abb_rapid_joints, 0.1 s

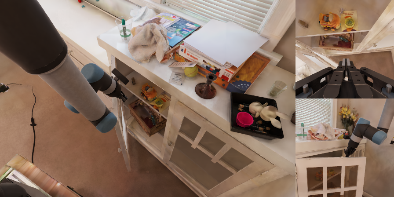R joints -195 -43 122 -194 -92 4, 592 -33 273, 40 -14 -91, -34 -94 0, 1. Camera 166 -397 993, 53 28 -80, 47 -88 0
MoveAbsJ [-195.4,-42.7,122.1,-194.4,-92.1,4.2], vmax, fine, tool0;
g_MoveTo 1.3;

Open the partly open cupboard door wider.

MoveAbsJ [-195.2,-42.6,122.2,-194.4,-92.1,4.3], vmax, fine, tool0;
g_MoveTo 0.5;
